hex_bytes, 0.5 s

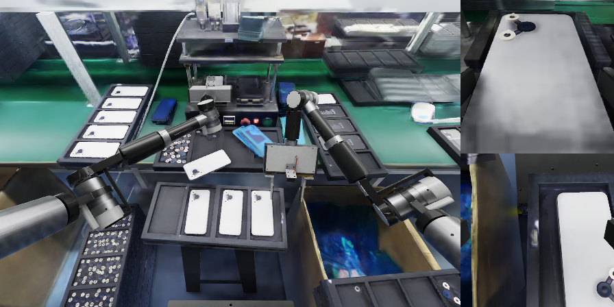R 172 606 341, -3 80 -60, -100 3 9, 82. L -70 511 789, 0 40 92, 100 -1 0, 74. Base. Head 0 50. Camera 653, 0 76 65, 100 0 0

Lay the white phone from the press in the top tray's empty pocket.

8008008008008008000008A580776E8008097FD99F800800800800800
